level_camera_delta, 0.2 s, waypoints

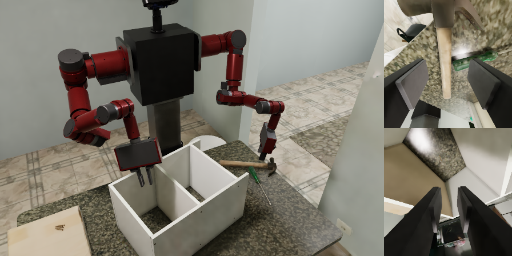R -165 748 754, 22 89 -39, 98 -20 9, 21. L 354 945 1146, -16 99 -3, -11 -5 -99, 51. Camera 1039, 0 56 83, 100 0 0

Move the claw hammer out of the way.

R500500500500500500499 L500504500500500500499
